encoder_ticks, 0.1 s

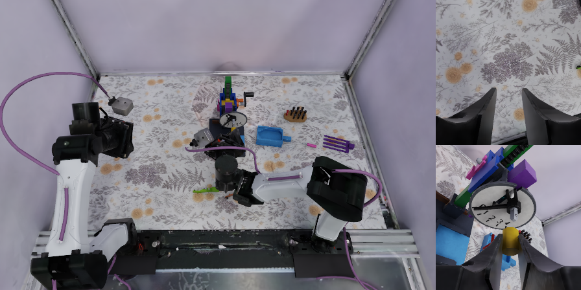R joints 67 98 47 50 67 -48, 296 -27 214, 100 0 0, 0 -67 74, 18. L joints 5 58 66 -59 16 18, 240 292 236, 63 -22 -74, -33 -94 0, 30. Camera -192 20 958, 51 0 -86, -1 -100 0
2814,3158,2583,2620,2811,1504,18,2101,2704,2797,1377,2236,2253,30

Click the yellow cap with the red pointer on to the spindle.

2813,3156,2587,2641,2812,1511,5,2101,2704,2797,1377,2236,2253,30
